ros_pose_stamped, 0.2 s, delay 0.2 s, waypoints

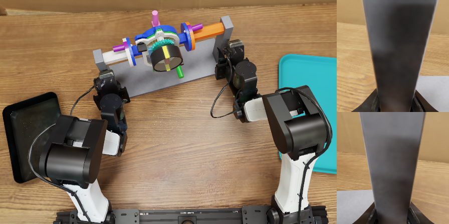R 526 -129 88, 95 21 -23, 22 -98 1, 27. L 430 245 92, 94 25 -25, 25 -97 0, 25. Camera 30 42 908, 33 2 -94, -2 -100 -2
right_pose: {position: {x: 0.5262, y: -0.1293, z: 0.0883}, orientation: {x: -0.779, y: -0.087, z: -0.617, w: 0.066}}
right_gripper: {position: 0.0269}
left_pose: {position: {x: 0.4302, y: 0.2447, z: 0.0924}, orientation: {x: -0.784, y: -0.102, z: -0.607, w: 0.077}}
left_gripper: {position: 0.0252}

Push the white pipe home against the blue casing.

right_pose: {position: {x: 0.5254, y: -0.1312, z: 0.0885}, orientation: {x: -0.779, y: -0.087, z: -0.617, w: 0.065}}
right_gripper: {position: 0.0518}
left_pose: {position: {x: 0.4290, y: 0.2434, z: 0.0935}, orientation: {x: -0.782, y: -0.102, z: -0.610, w: 0.081}}
left_gripper: {position: 0.0524}
